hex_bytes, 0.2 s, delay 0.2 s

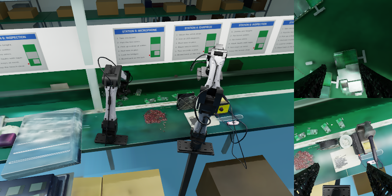R 361 599 911, 5 88 47, 99 1 -12, 94. L -209 908 1140, -25 92 31, 83 4 55, 67. Camera 902, 0 63 78, 100 0 0

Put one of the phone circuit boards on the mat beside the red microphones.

8008008008008008000007FD8078148008047FE6FD
